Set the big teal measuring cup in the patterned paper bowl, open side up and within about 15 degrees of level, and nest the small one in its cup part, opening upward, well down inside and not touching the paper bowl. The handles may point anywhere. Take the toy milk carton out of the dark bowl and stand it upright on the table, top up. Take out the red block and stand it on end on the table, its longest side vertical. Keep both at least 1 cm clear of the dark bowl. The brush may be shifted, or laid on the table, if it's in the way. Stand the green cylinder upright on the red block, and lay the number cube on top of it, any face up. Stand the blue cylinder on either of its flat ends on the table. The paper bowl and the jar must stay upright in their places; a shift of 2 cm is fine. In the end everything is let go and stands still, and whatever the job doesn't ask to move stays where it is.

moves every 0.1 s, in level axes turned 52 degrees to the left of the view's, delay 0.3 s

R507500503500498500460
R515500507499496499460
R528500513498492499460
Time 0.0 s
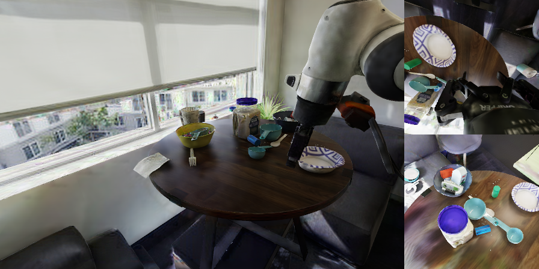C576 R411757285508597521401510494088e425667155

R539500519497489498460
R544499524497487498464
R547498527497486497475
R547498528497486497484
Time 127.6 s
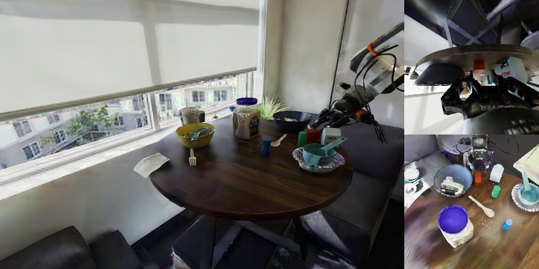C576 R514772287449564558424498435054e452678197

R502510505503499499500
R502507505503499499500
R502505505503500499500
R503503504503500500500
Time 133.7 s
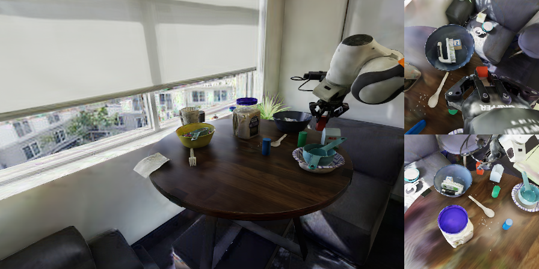C576 R517762283547585521536503407030e442668167

R495502503503495493490
R495500504504496496490
R495498504504498498490
R496496504504499499490
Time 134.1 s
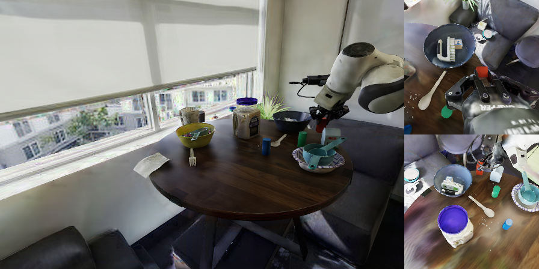C576 R517764283554581523542498409030e441667167

R496496504504499500490
R496496504504499500490
R496496504504500500490
R496496503504500500490
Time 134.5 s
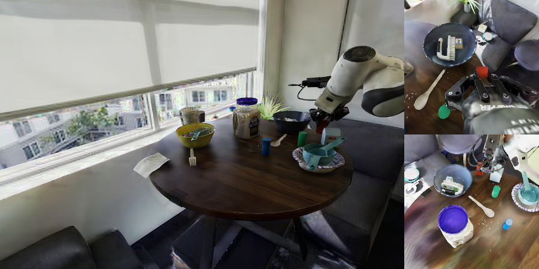C576 R517765282556579524544496410030e441667167

R496497502
R497498500
R499499499
hold
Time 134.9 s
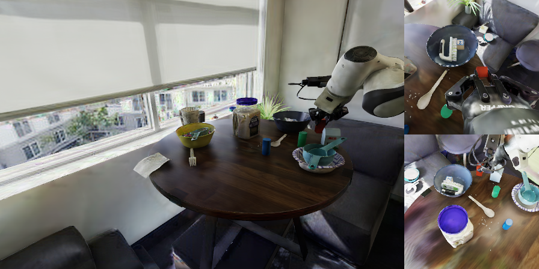C576 R517764284556579526544499410030e441667167

hold
hold
hold
hold
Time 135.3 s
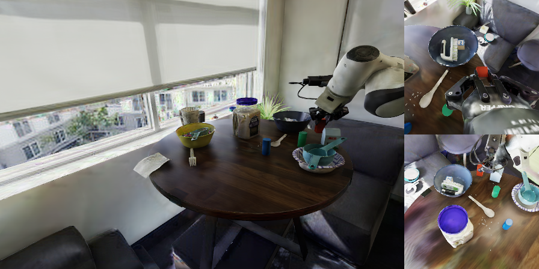C576 R516764283556578528544500410030e441667166

R500505500
R500509499
R500510499
R501511500
R502512501
R503512502
R503514502
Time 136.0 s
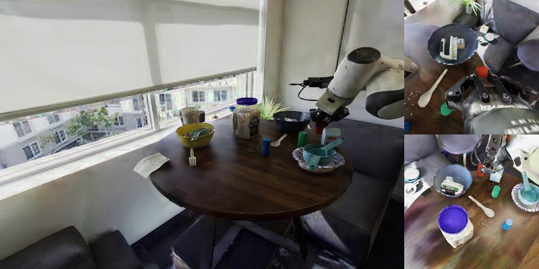C576 R515765283556578528545500411030e441667166

R504512503
R504510503
R505509504
R505507504
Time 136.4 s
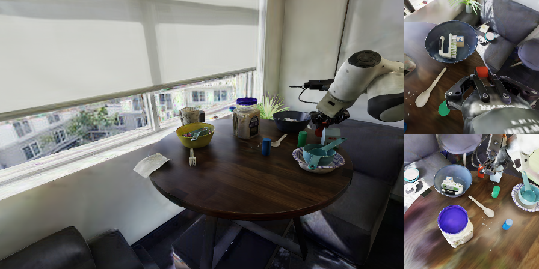C576 R515768282555578528545500411030e441667167

R505505503
R504504503
R504503503
R504503503
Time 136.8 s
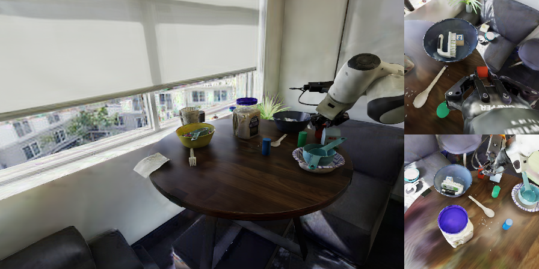C576 R515769282555578528545500411030e441668168

R504502503
R504500503
R503500503
R502500502
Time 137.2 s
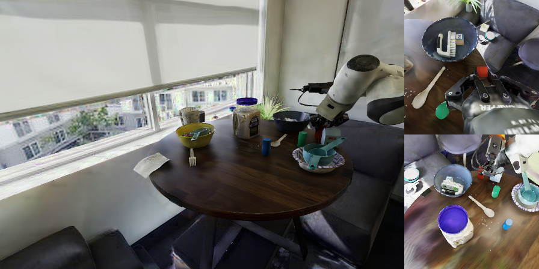C576 R515770282555579528545500411030e441668169

R501500502
hold
hold
hold
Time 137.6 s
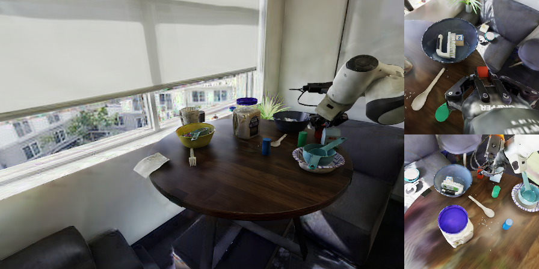C576 R516770283556578528545500410030e441668170

hold
hold
R499500500500500500521
R499500500500500500521
R497496499500500500521
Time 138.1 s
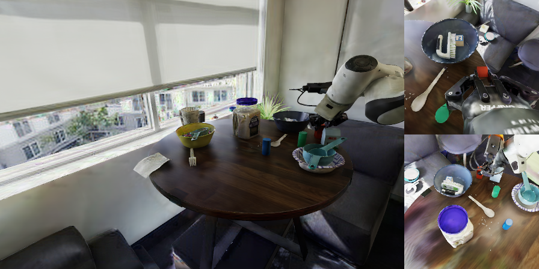C576 R516770283556578527544500410029e441668170

R496491498500500500514
R491479496499501501505
R486467493
R476453490498505505500
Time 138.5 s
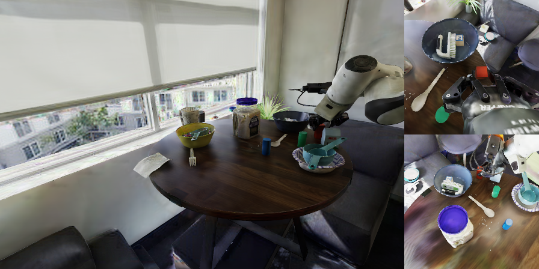C576 R516770283556578528545500410048e441668170

R466442489496507509500
R458446493495509512500
R454454498494509514500
R456467501494508514500
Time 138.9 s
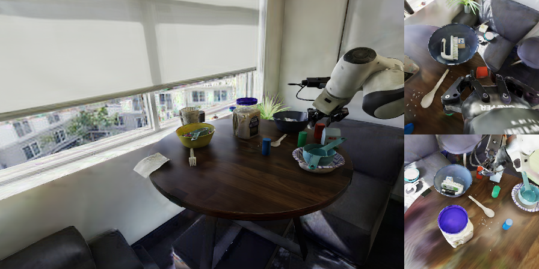C576 R513763284555579526541501409050e441667166

R457485506493509514500
R458497511493510515500
R461505513493510514500
R472506511494507510500
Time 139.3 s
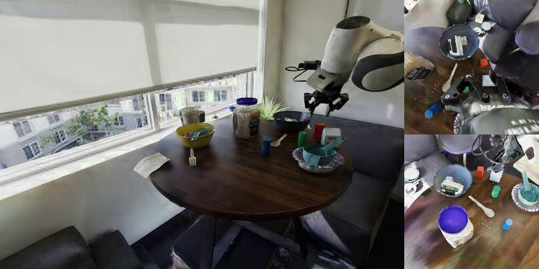C576 R501750285546587518530504405050e440667161

R478509510494506508500
R481510508495506507500
R482510506495506507500
R483509505496505506500
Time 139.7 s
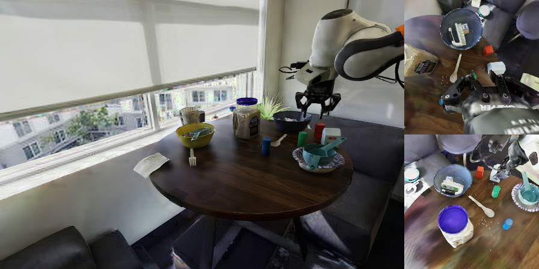C576 R491751289536592512522504403050e439667167

R484507504496505506500
R486505502497504505500
R488504501497503505500
R488504500497503504500
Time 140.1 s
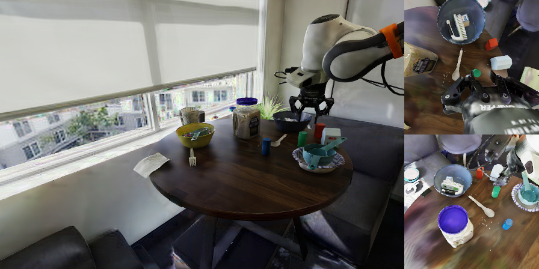C576 R487755292532594508517503401050e438668172

R488504499496503505500
R488504499496503505500
R490503498497502504500
R492500498497501503500
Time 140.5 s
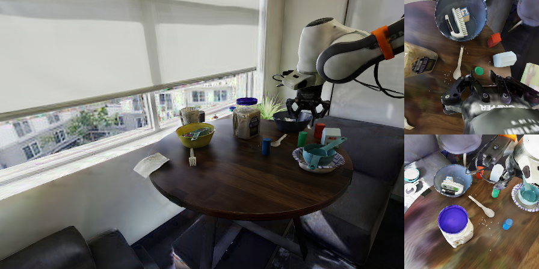C576 R485757293529595506514502401050e437668175

R493499497498500502500
R493497496498500502500
R493497496498500502500
R493497496498500502500
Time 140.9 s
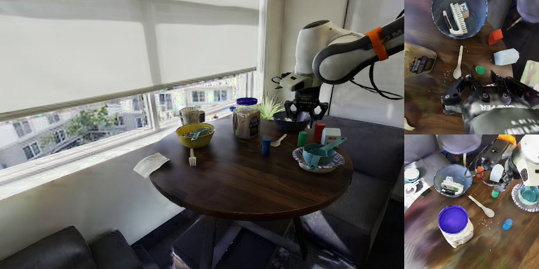C576 R484758294527596505512502401050e437668177

R494497496
R496498497
R498499497
R500499498
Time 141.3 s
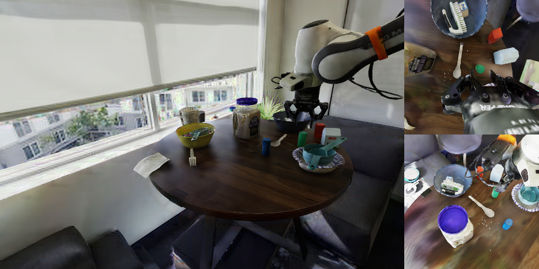C576 R483758294527596504512501401050e437668177

R501499498
hold
hold
hold
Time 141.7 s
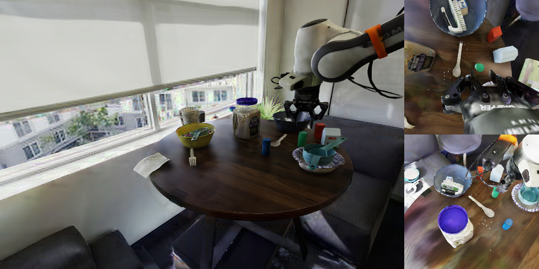C576 R482758293526597503511500401050e436668177

hold
hold
hold
hold
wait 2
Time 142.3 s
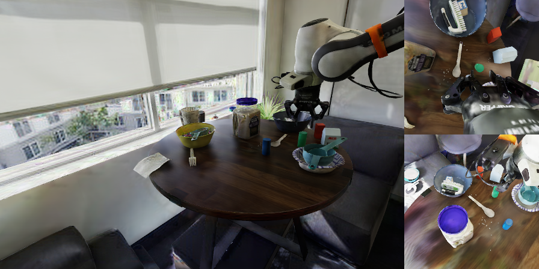C576 R482758293526597503512500401050e437668177

hold
R501507499
R502512500
R504520500
R506525501
R508527504
R507524506
R507521507
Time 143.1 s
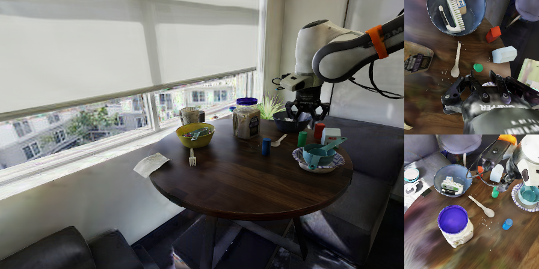C576 R482759292525597502512499401050e437668177

R506518507
R506517507
R506516507
R507516507
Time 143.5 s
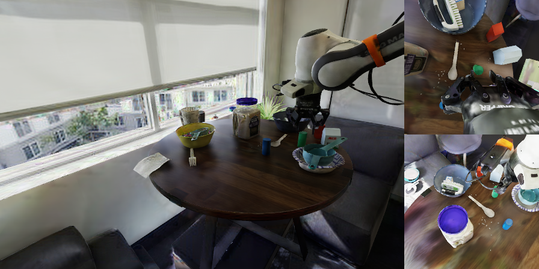C576 R483765292525597501512498401050e437669179

R506513507
R506513507
R505512507
R505510506
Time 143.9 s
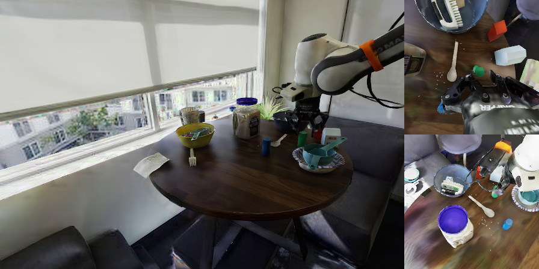C576 R484768292525597501512498401050e437669180

R505509506
R504507506
R504507506
R504506506
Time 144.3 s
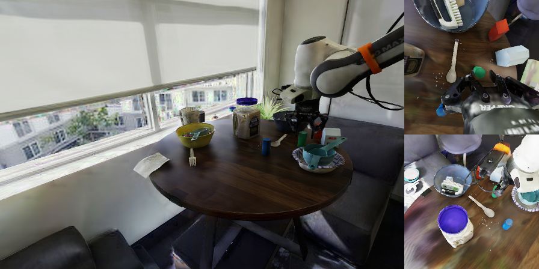C576 R484769292525597501512498401050e437669181

R504506506
R503506505
R502505503
R500502502
hold
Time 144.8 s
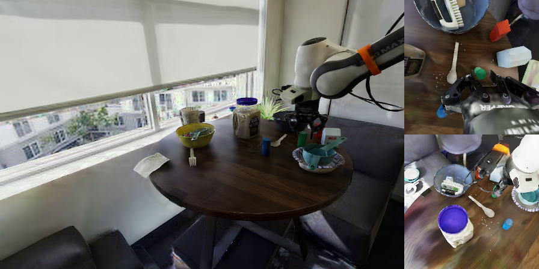C576 R485770293525597502512499401050e437669181

R498499501
R498498500
hold
hold
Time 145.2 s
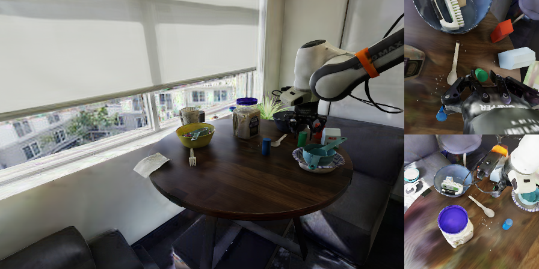C576 R486771293526597503512500401050e437669182

hold
hold
hold
hold
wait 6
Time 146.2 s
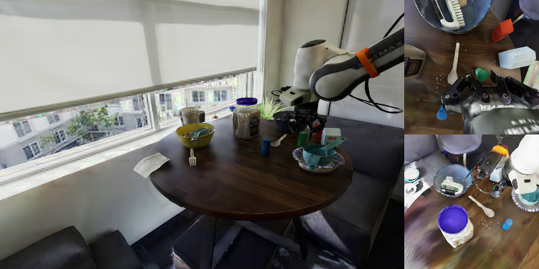C576 R485771294526597503512500401050e437669182

hold
hold
R500501499499500500460
R500501499499500500460
R500501499499500500460
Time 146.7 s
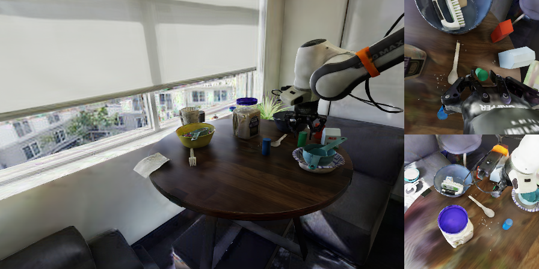C576 R485771294526597504512500401050e437669182

R500501499499500500462
R500501499499500500471
R500501499499500500471
R500501499499500500471
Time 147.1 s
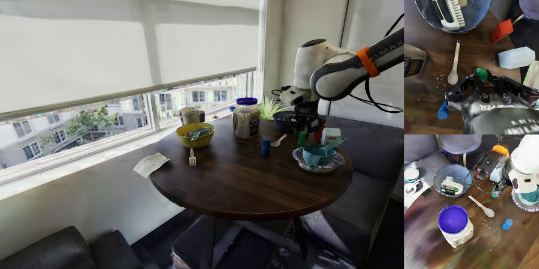C576 R485771294526597503512500401030e437669182

hold
hold
hold
hold
R503495500500502500490
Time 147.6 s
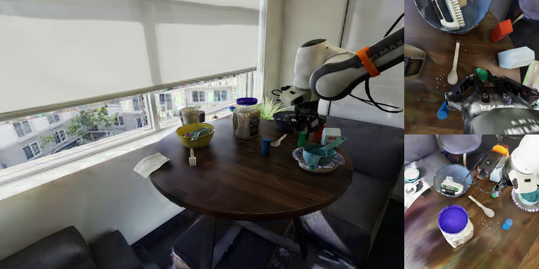C576 R485771293526597503512500401030e437669182

R506489499500503500490
R516474496501509500490
R527460495502514500490
R541447491502521500490
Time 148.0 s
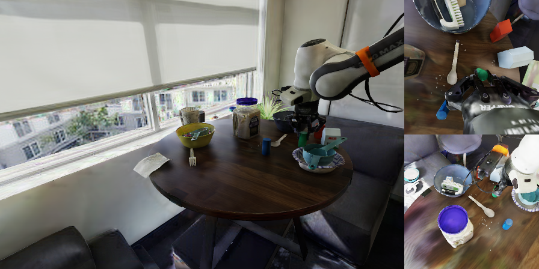C576 R485771293525597502512499401030e437669182

R551440488503526500490
R558442486503528499490
R562447486503529499490
R553464489502525499490
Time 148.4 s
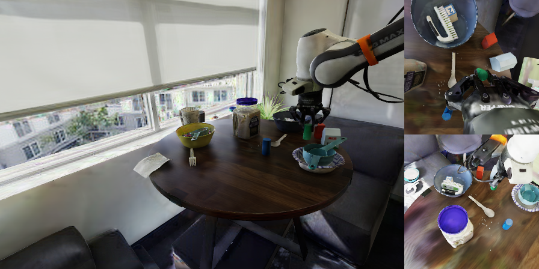C576 R493762290525597497499498400030e438669181

R542479495501520499490
R532492501501515498490
R523499505500512498490
R516504507500509498490
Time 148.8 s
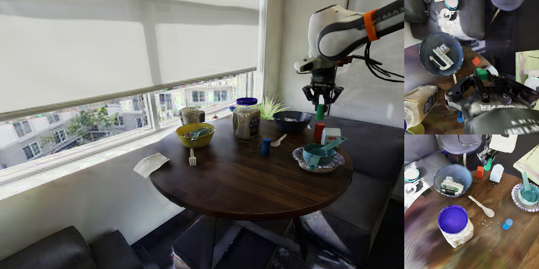C576 R509747283523597493474499403030e440669181

R513506507501507498490
R511507507501505498490
R511507506501504498490
R510505507502504498490
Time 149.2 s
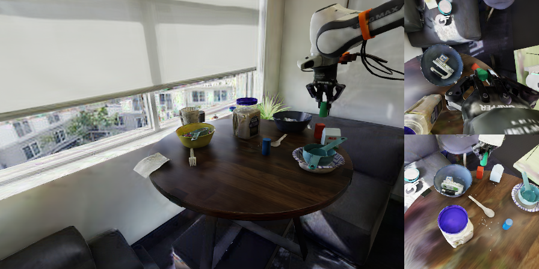C576 R514747282523597490465498406030e440670184

R510506507502504498490
R509507508503503498490
R509505508503503498490
R508504508503502498490
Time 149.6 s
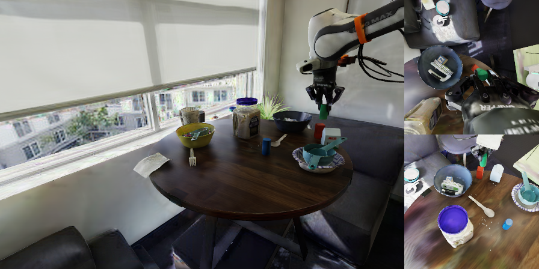C576 R515749281523597488463497407030e440671185

R508502508504502498490
R508501508504502498490
R508501508504502498490
R508501508504502498490
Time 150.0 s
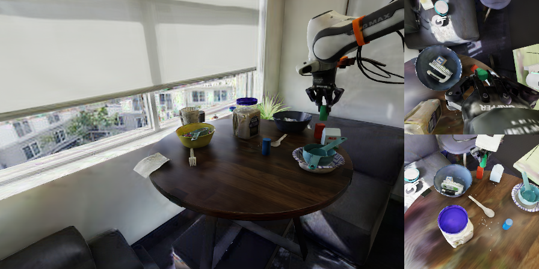C576 R515750281522597487463496407030e440671186

R507501506503502498490
R505501504
R502501502
hold
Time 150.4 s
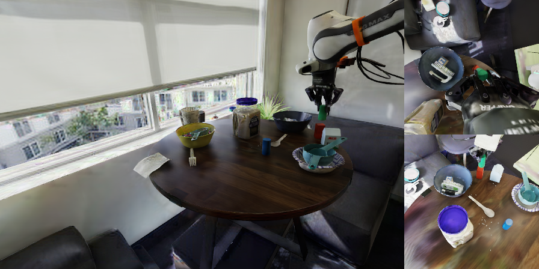C576 R516750283523597489462499408030e441671186

hold
hold
hold
R499502499
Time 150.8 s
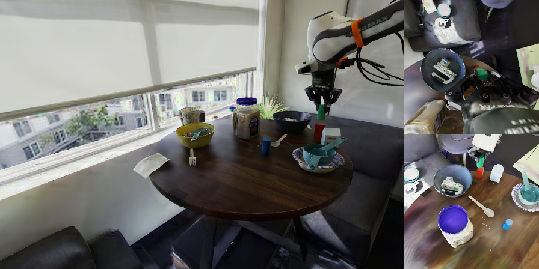C576 R517750283524597490461500408030e441671187

R498504499
R498508499
R497510498
R497511498
R497511498
R498510499
R499508500
R499507500
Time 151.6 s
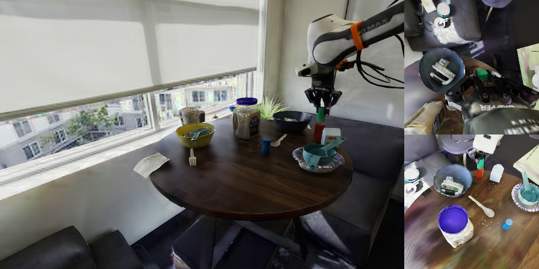C576 R517753283524597490461500408030e441671187

R499504500
R499503499
hold
hold
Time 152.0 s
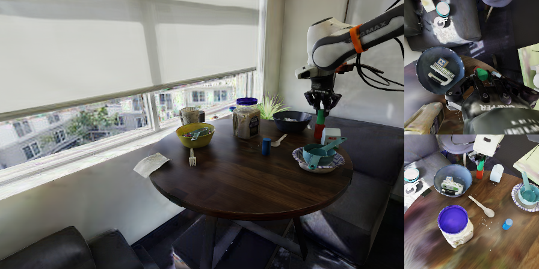C576 R517755283524597490461500408030e441671187

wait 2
R499500499500500501520
R499500499500500501520
R499500499500500501520
R499500499500500501513
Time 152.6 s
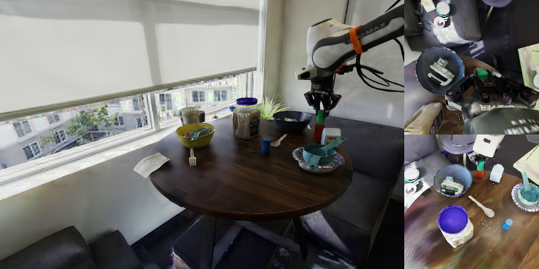C576 R517756283524597490461500408030e441672188

hold
hold
hold
hold
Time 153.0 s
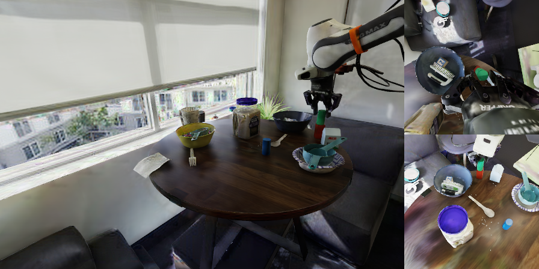C576 R516756283524597490461500408049e441672187

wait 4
R499495500
R498490500
R499475504501502500500
R500461507501505500500
R507449517503512501500
R513443527505518501500
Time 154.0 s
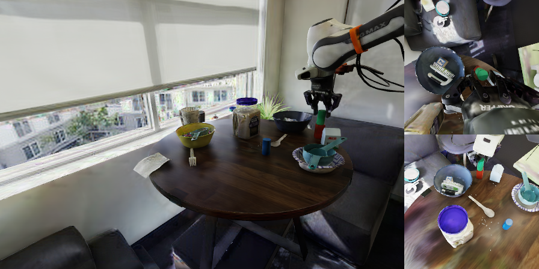C576 R516755283523597490460500408049e441671187

R522456536505521501500
R530474543504522500500
R532491545501520499500
R533509547500520498500
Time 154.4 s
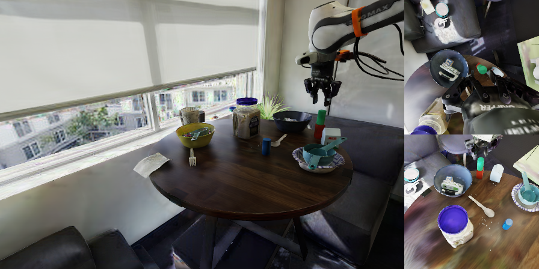C576 R517742287520598494452504413049e441672189

R532519547500519498500
R531525547501520498500
R524519536500515498500
R522521532500515498500
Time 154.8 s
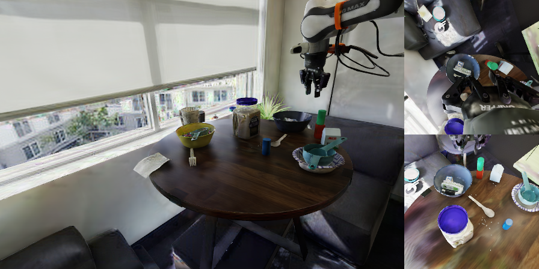C576 R524738297516599496436507423049e444678201

R520524531501516499500
R519526530502517499500
R518528526501515499500
R515528521501513499500
